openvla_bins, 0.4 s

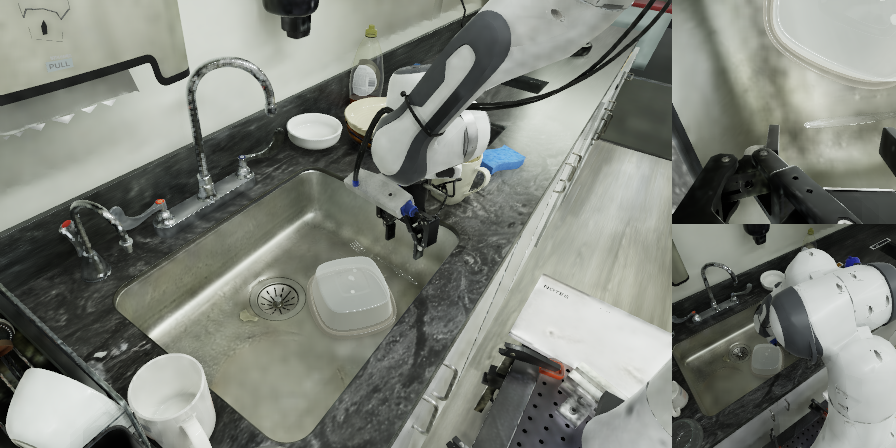R 134 44 849, 4 82 57, -60 -44 67, 73. Camera 542, 5 -77 -64

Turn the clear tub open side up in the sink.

128 143 131 131 147 151 232
